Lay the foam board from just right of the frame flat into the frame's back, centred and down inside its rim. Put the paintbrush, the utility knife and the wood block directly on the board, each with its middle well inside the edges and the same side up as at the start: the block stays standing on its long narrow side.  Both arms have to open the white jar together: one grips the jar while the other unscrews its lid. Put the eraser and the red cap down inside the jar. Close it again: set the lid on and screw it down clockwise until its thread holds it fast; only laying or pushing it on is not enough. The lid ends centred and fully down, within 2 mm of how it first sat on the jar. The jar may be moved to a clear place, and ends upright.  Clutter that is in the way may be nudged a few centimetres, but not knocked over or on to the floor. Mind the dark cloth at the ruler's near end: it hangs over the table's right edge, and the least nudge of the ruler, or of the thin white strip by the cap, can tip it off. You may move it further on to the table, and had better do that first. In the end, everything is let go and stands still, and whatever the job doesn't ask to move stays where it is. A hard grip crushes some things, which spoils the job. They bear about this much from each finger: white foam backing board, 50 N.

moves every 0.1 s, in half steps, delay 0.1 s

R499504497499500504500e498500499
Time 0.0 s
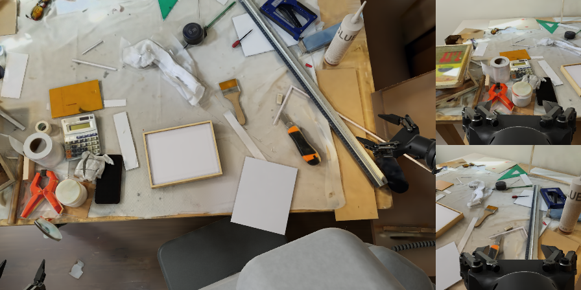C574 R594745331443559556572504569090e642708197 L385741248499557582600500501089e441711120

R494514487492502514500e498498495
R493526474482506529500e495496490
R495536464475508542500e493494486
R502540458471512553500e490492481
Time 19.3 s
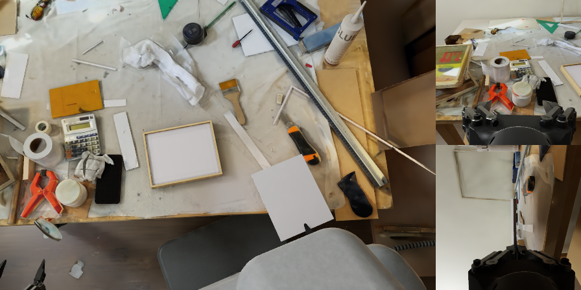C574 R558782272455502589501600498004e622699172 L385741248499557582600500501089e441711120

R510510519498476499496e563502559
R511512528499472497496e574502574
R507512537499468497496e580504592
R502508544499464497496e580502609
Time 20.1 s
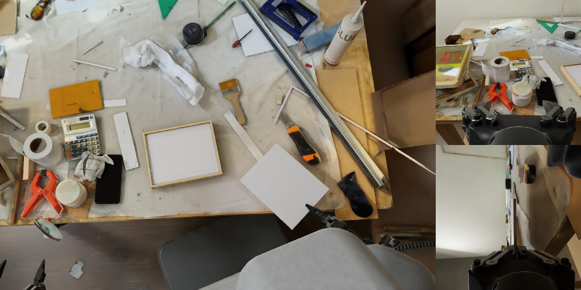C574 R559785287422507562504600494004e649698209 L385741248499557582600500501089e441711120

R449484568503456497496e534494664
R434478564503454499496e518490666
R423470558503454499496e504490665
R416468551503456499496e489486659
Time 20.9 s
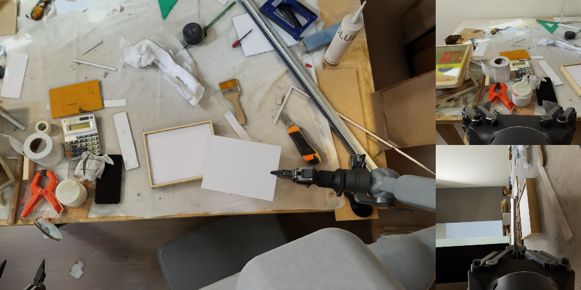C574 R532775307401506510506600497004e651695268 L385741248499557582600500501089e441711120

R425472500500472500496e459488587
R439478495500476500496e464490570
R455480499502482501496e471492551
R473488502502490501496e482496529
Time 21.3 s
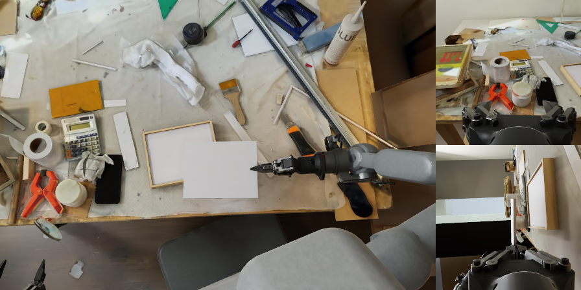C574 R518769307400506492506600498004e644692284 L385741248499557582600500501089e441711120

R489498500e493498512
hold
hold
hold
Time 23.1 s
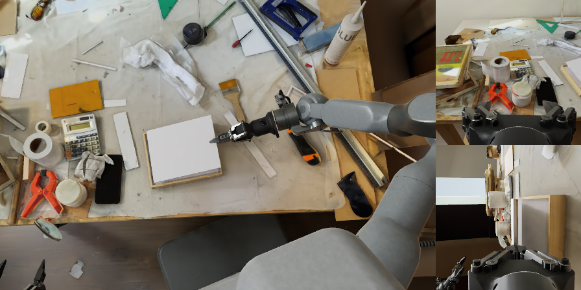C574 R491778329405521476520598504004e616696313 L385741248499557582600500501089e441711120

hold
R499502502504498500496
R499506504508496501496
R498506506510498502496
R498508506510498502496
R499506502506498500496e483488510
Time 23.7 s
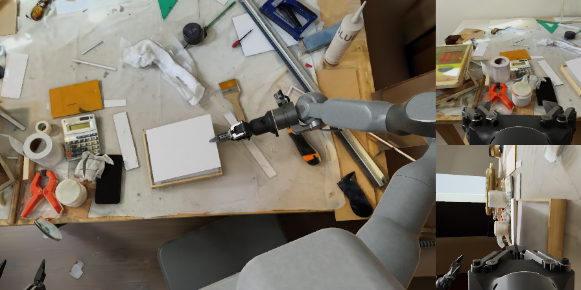C574 R490779330405521475519598510004e615696314 L385741248499557582600500501089e441711120

R499508502e480486512
R499508502
R499506502
R501508503
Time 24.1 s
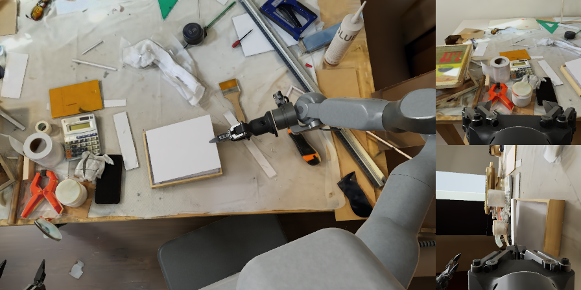C574 R490780330406521475519597511004e613695316 L385741248499557582600500501089e441711120

R502510501
R502512501e484494509
R501508498e486492509
hold
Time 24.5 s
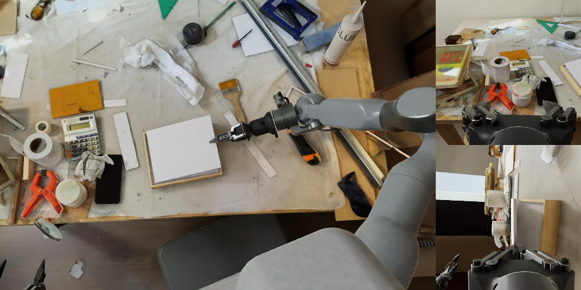C574 R490782330405521475519598511004e611695316 L385741248499557582600500501089e441711120

hold
hold
R499500497 L500500500500500500460
R498498493 L500500500500500500460
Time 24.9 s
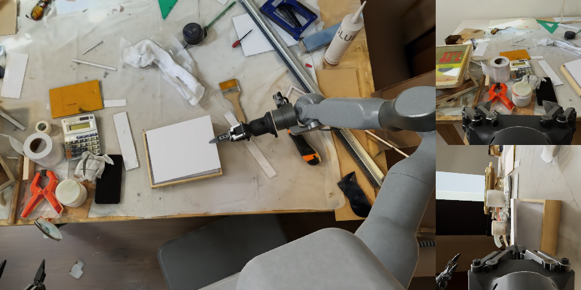C574 R490782330405521475519598511004e611694317 L385741248499557582600500501083e441710120

R499498491 L500500500500500500460e498458493
R499498491 L500500500500500500471e497444490
R498498493 L499504497497500501483
R499496491e491488505 L499498502500500500493
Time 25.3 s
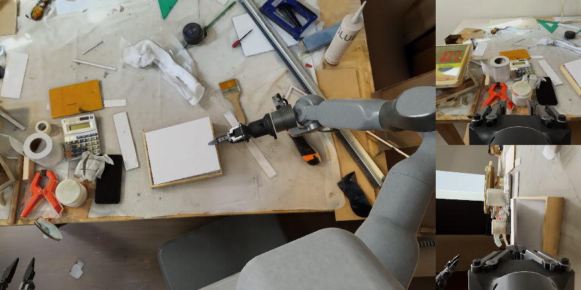C574 R490782328406522475519597512004e611694317 L385741247499558582600500501034e441704119

R500500494494502500496e486488507 Le498452495
R500506496488502497496 Le498440493
R499508497488500497496 L499504497
R496506499494500500496
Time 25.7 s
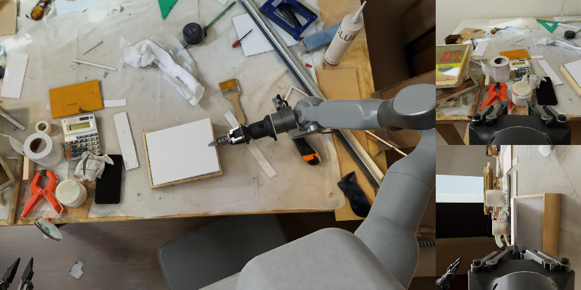C574 R490782328405521475520598507004e609692318 L385741248499558582600500501030e441699118

R493504497 Le499456497
R491502496 Le499448497
R491500496e484490509 L501504498
R494500498e486490507
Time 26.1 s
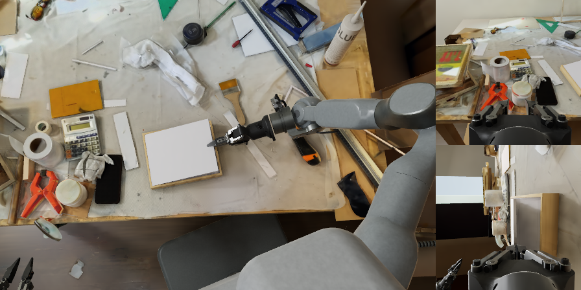C574 R489783328405521475520598505004e608693319 L385741248499558582600500501030e440695118

hold
hold
hold
hold
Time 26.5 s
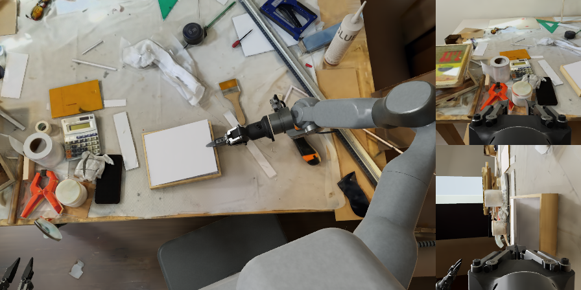C574 R488783327405521475520598505004e606692319 L385741248499558582600500501030e440694118

hold
hold
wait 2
R500500500502500484496
R500502500506500468496
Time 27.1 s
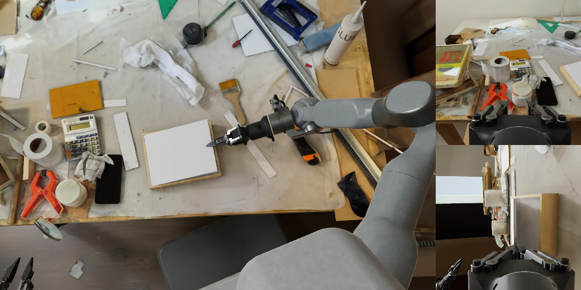C574 R488783327406523475522597505005e606690319 L385741248499558582600500501030e440693118

R500500500508500462522
R504508500508500462521
R501506498507498466515
R496506499508498469500
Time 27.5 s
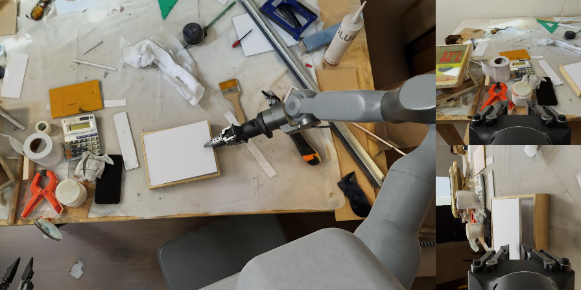C574 R488785328415548478548587509023e607679318 L385741248499558582600500501030e440693118

R501506498505498476500
R505506498504498484500
R513508501502498490500e508498497
R514506501e517508494
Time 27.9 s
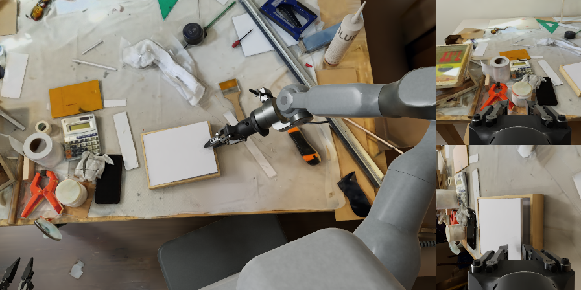C574 R489787328424562479561579512025e604672318 L385741248499558582600500501030e440693118

R516502504
R520502504
R520498504
R519496505
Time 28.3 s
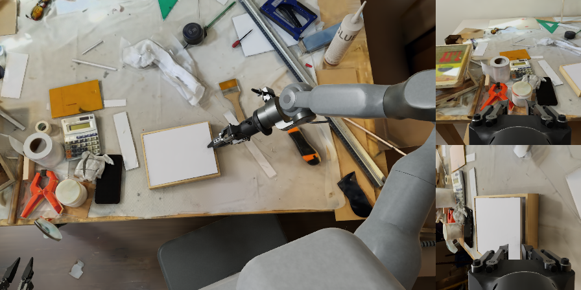C574 R492787328425562478561578513025e606673317 L385741248499558582600500501030e440693118

R514484514
R512474524
R514446553503502499513e519482484
R519424572503502499513
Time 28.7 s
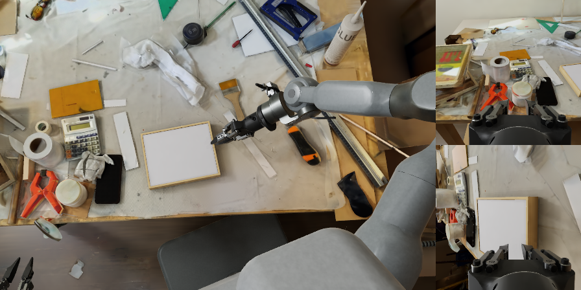C574 R495783331425563477562578512027e609671315 L385741248499558582600500501030e440693118

R508442557504504501508
R502480527
R504502501
R502504501
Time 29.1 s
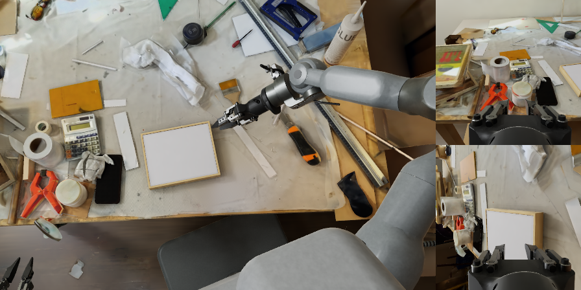C574 R496774339425563479562578513037e611668313 L385741248499558582600500501030e440693118

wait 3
R504508501501500496500e497500501
R506528507511498489500e492498503
R507548514521498480500e484494507
R510560517530496473500e475490509
R515564527538496468500e470486512
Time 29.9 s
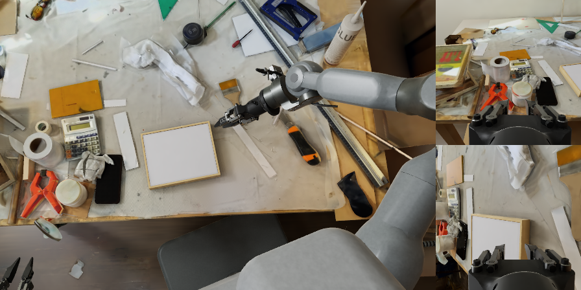C574 R499782343433573488570568521037e609668314 L385741248499558582600500501030e440693118

R517556539544498464500e463484513
R519538550547502463500e460482514
R517516554550504466500e459480512
R517496554549506470500e457480511
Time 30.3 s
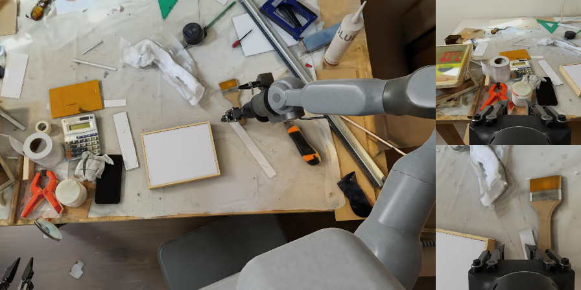C574 R505793355455588518586536536037e602665316 L385741248499558582600500501030e440693118

R515478544544508475500e458480509
R512464539542510480500e460482508
R511460528536510486500e465484506
R507462516528508489500e470486505
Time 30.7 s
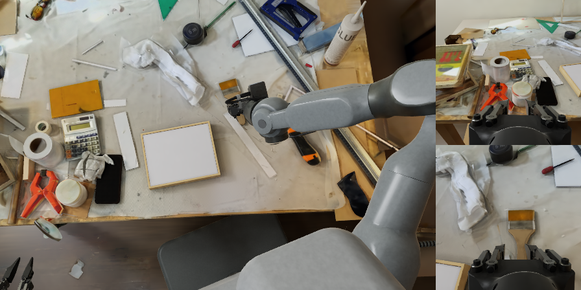C574 R510788366474583550593508535037e595662318 L385741248499558582600500501030e440693118

R505466509522508494500e477490504
R497478501512504498500e484494502
R494492498e494496500
R496494500
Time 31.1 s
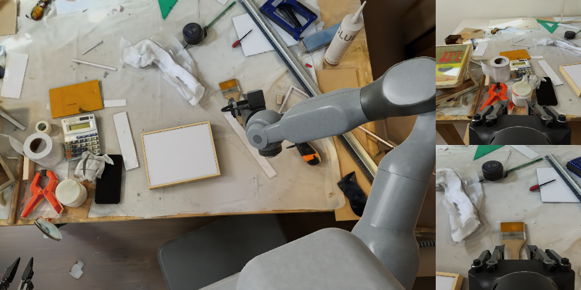C574 R512784368480577561595500530037e591660319 L385741248499558582600500501030e440693118

R496496500
R496496500
R496496500
R497496501
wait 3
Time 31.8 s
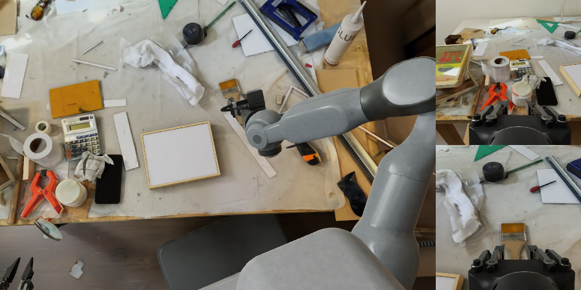C574 R511783368480577561595500531037e590660319 L385741248499558582600500501030e440693118

hold
R500512500
R499524502
R502534501
R504532500
R504532500501498498500
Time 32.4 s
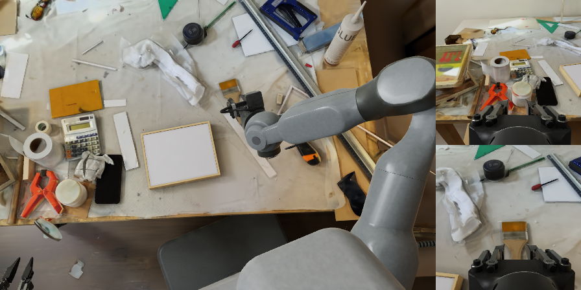C574 R511786369480576561595501531037e589662320 L385741248499558582600500501030e440693118

R504532501
R506536500
R504530500
R504532500
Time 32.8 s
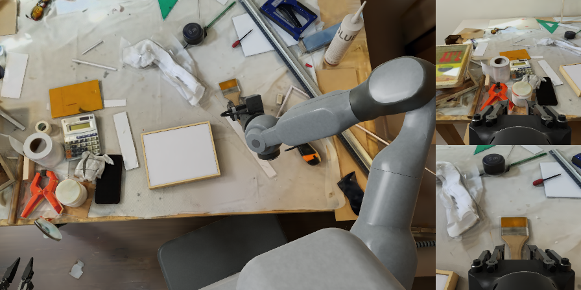C574 R511792369479576562595500532037e587665322 L385741248499558582600500501030e440693118

R502532501
R504530500
R503524497
R503518499
